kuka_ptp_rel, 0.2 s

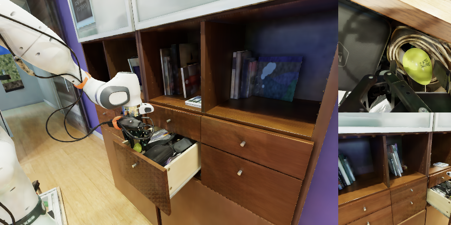R joints 6 -8 -3 -146 -2 138 -25, 441 24 -169, -1 0 -100, -52 85 0, 58. Camera 177 -605 252, 55 75 -36, 79 -61 -7

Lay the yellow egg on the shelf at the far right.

PTP_REL {A1 0.00, A2 -0.01, A3 0.01, A4 0.06, A5 0.00, A6 -0.08, A7 0.00}
GRIP(58.2)
